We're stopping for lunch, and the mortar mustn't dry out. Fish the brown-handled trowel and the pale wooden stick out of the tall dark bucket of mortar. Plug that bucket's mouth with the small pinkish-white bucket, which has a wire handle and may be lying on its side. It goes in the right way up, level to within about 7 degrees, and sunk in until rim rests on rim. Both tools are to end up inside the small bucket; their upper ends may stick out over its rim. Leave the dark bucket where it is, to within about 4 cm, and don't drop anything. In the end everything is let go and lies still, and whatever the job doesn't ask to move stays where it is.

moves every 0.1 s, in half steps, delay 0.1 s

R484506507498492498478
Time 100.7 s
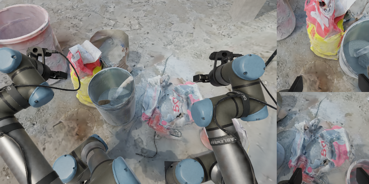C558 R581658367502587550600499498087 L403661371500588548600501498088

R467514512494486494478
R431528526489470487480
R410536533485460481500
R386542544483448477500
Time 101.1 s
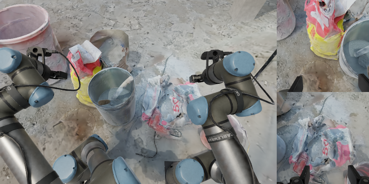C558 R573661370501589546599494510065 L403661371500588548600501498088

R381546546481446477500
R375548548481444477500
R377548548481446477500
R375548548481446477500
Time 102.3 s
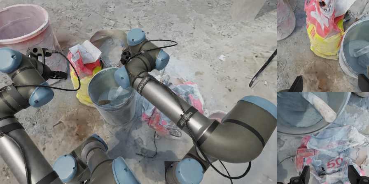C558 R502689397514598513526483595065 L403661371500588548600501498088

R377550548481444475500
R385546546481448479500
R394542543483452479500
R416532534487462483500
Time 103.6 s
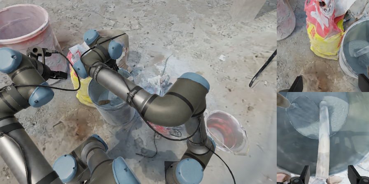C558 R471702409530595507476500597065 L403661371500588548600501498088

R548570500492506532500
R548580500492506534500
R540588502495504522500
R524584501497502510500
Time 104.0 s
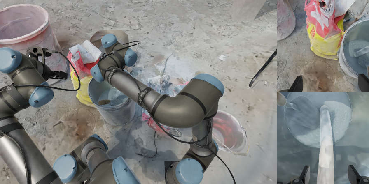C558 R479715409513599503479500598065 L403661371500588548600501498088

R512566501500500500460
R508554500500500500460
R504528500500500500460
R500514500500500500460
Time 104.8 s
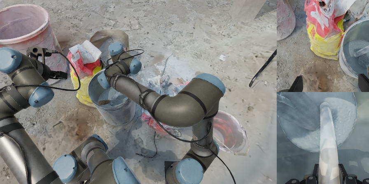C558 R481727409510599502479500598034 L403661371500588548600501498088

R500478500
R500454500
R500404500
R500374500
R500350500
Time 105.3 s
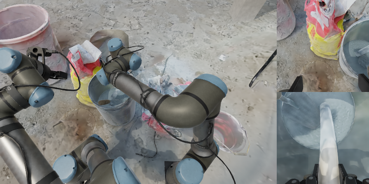C558 R481717409511599502479500598034 L403661371500588548600501498088

R500348500
R502346500
R506346498
R528352495
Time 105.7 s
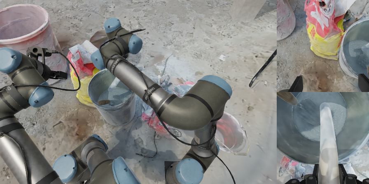C558 R481686409511599502479500598034 L403661371500588548600501498088

R550358493
R589388485500484500490
R613410480500466500490
R640450473500458500490
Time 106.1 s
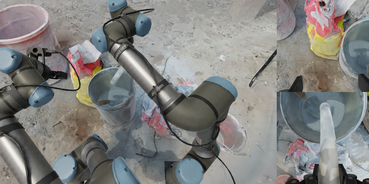C558 R492666407510599503473500596034 L403661371500588548600501498088

R646472473500460500490
R650490472500464500490
R650492474500464500490
R650496472500466502490
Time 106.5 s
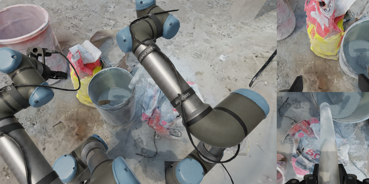C558 R522661402510599505447501585034 L403661371500588548600501498088

R650498470502464502490
R648498468502464500490
R648498466500464500490
R648496468500464500490
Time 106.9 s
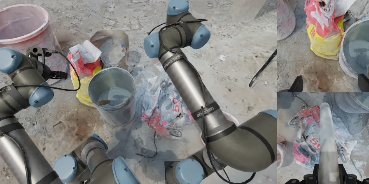C558 R549661396508599507429500571034 L403661371500588548600501498088

R646498466500464502490
R646498466502464500490
R646498464500464500490
R646498462500462500490
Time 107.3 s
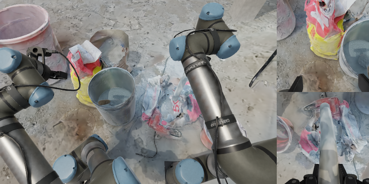C558 R576661390506599509415500552034 L403661371500588548600501498088

R644498461500462500490
R646498460500462500490
R644498459500464500490
R644498457500464502490 L518514505490504501478
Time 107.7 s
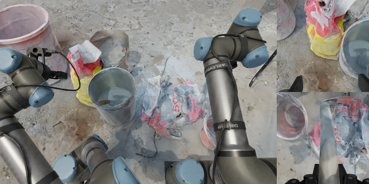C558 R600661384504599509405501533034 L403661371500588548600501498088

R644498457502464500490 L535528512482508501478
R645502455502462500490 L569556522466516502479
R643508455500460500490 L587572529456520504500
R628540461500462500490 L606586534444526505500
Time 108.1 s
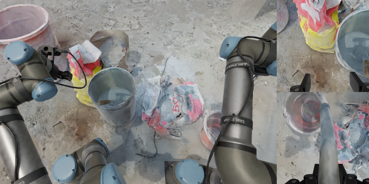C558 R627661376501599510400500509034 L411668373501594535600502492066

R616570466500466500490 L608588534444526505500
R577612476500482500490 L612590534442526505500
R547632484500494502490 L612590534444526505500
R514646495 L608586536444526505500
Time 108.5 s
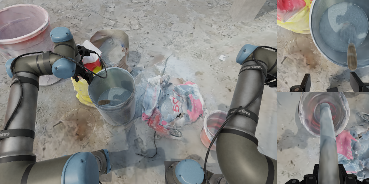C558 R646676370499599510400500491034 L431685379501600498597498475066

R506644496 L604584533446526505500
R500624500 L587570529454520504500
R500604500 L573560522462516504500
R500570500 L547538514474510503500
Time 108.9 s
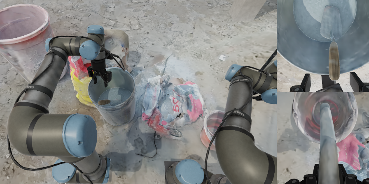C558 R647703370499599510400500491034 L450700386495593464592490462066

R500550498 L534526510482508501500
R500522500 L514510505492504500500
R500508500 L506506502
hold
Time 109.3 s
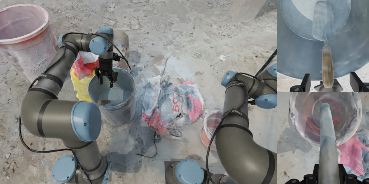C558 R647709370499599510400500491034 L454703387493590457591487460066

hold
R500520500
R500542498
R500582496500498500490
R500604496
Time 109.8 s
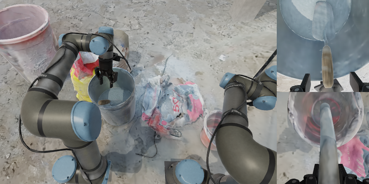C558 R647715370499599510400500491034 L454703387493590457590487459066

R500626496 L498518492
R502630496500498500490 L497536484
R502632496 L496566470
R500632496 L494580462502502500500
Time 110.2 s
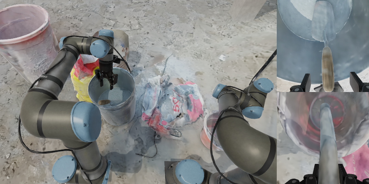C558 R647740369499599510401500490034 L454709385493590457590487459066

R500620496 L492584460
R500608498 L492574464
R500584498 L494566468
R498572498 L494562468
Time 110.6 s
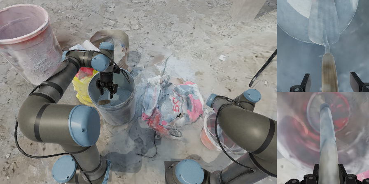C558 R647758369499599510401500490034 L453723378493590458590487458066

R498554498 L495548476500500500460
R500544500 L497536482500500500460
R500524500500500500524 L498516492500500500460
R500510500500500500524 L498508496500500500460
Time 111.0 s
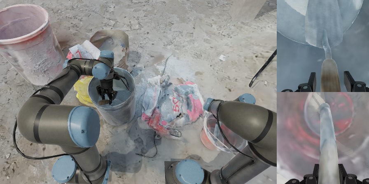C558 R647768369499599510401500490034 L453731374493590457590487458040

R500500500500500500524 L498500500500500500468
R500500500500500500516 L498500500500500500471
L500500500500500500471
L500500500500500500471
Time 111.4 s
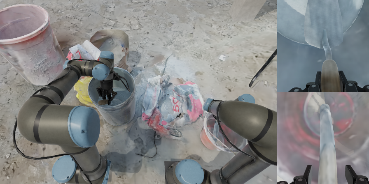C558 R647769369499599510401500490058 L452732374493590458590487458030

hold
R500476496 L500476500
R500450494 L500454500
R503408482 L500412500
R505386472 L500388500
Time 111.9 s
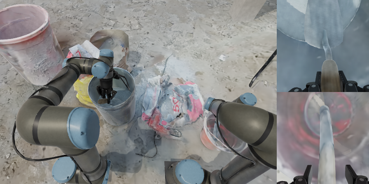C558 R647761367499600510401500489058 L452725374493590457590487458030

R509398436503530510490 L500362502
R513426409507558520490 L500358502
R516460377511582529491 L498354500
R519472369510584531500 L498356500
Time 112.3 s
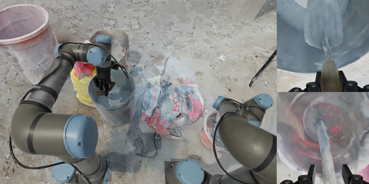C558 R649746352492599515402489519048 L452699374493590457590487458030

R519482361510586531500 L486358499
R519480361508584530500 L478360501
R519480359508584530500 L442378501
R519480361508586530500 L416396502
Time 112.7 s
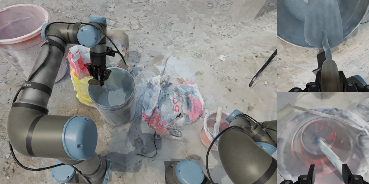C558 R653742326484595527430470565048 L448674374493590457590487458030

R519482369509580528500 L382440502
R516484379509574526500 L370466501
R515486403507558520500 L360486501
R512488421505550516500 L360486501
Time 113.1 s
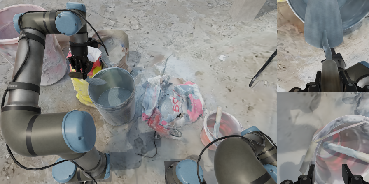C558 R656740306484591539469458585048 L428666375493590457590487458030

R507492450503532512500 L358484501
R504494466504522508500 L358484501
R503496486502508504500 L360484503
R502498494 L364486503
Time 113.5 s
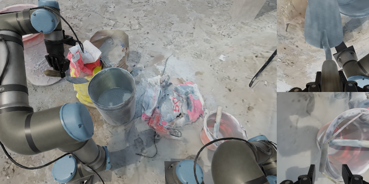C558 R657738297486589544490455589048 L402664375493590457590487458030

L384488504
L400490503
L432494502
L448496501
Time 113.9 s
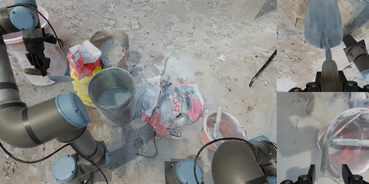C558 R658738296486589544491455589048 L381662375493590457590487458030

L478498501
L490498501
hold
hold
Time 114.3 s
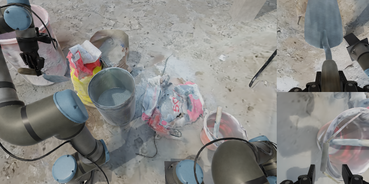C558 R658738297486589544491455589048 L376661375493590457590487458030

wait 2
R500520508500498500500
R499538514
R497564526500496500500
R496574530500494500500
R492576532
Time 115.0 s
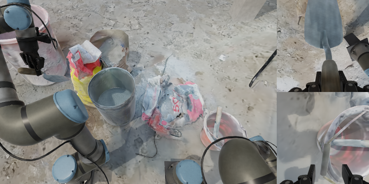C558 R658746300486589544489455588048 L376661375493590458590487458030

R490568530
R489550523500500500475
R491538518500500500475
R496518508500500500477
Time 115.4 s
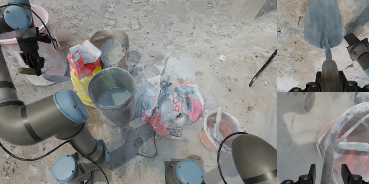C558 R656758305485589544487455588029 L376661375493590458590487458030

R498508502500500500494
R498480506490500497500
R497460512480500497500
R497430528464500494500
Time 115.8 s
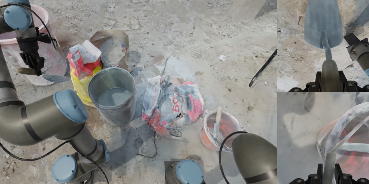C558 R655756307485591539487460591023 L376661375493590458590487458030

R496416536456500494500
R493408554450500491500
R493414560450500491500
R490426572450500491500
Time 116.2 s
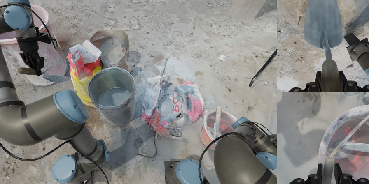C558 R654740315489599510486489598023 L376661375493590458590487458030

R490432578452500492500
R489446588452500494500
R489454592450500493500
R490470586454500494500
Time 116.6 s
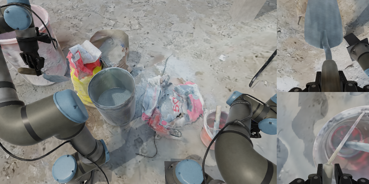C558 R652729331494597478486521597023 L376661375493590458590487458030

R490478578460500492500
R493490558472500495477
R494494544478500497477
R497498518490500499479
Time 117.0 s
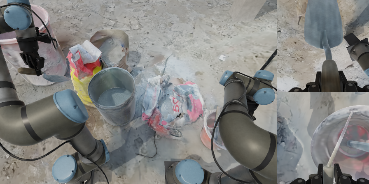C558 R651726342497592460487539591019 L376661375493590458590487458030

R498498508496500500483
R500500500500500500483
R500500500500500500483
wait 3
R500494500
R500488500
R494468500500504500490
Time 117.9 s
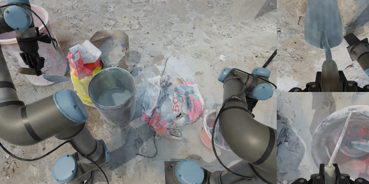C558 R650726344497590457487542590017 L376661375493590458590487458030

R490454503500506500490
R482434507500512500490
R478424509500516500490
R469400510500522498490
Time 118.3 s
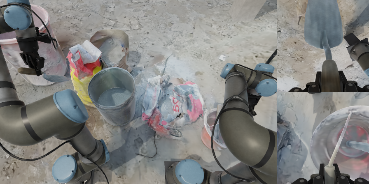C558 R647715344494590457493543590017 L376661375493590458590487458030

R463388510500526498490
R453372514502532498490
R449368515502536500490
R445364517500536500490
